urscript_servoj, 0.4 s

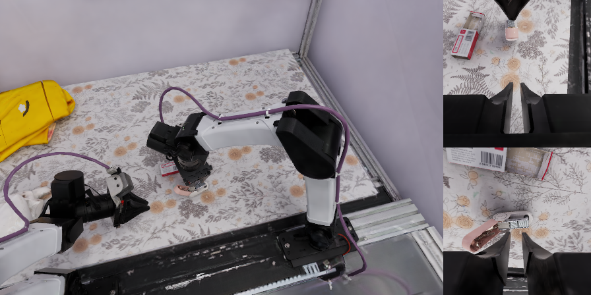R joints 54 106 75 -47 16 38, 228 -32 59, 34 0 -94, 23 -97 8, 19. L joints -19 66 11 18 55 29, 185 115 65, 19 -91 -36, -98 -21 1, 12. Camera -194 5 795, 56 -15 -81, -25 -97 0
servoj([0.9398, 1.8503, 1.3013, -0.8261, 0.2728, 0.6711]) # right
rq_move(203) # right
servoj([-0.3238, 1.1561, 0.1979, 0.3219, 0.9667, 0.5014]) # left
rq_move(223) # left

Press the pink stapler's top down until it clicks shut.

servoj([0.9269, 1.8080, 1.2451, -0.7598, 0.2490, 0.6053]) # right
rq_move(201) # right
servoj([-0.3945, 1.2032, 0.1877, 0.4488, 0.8836, 0.4121]) # left
rq_move(224) # left
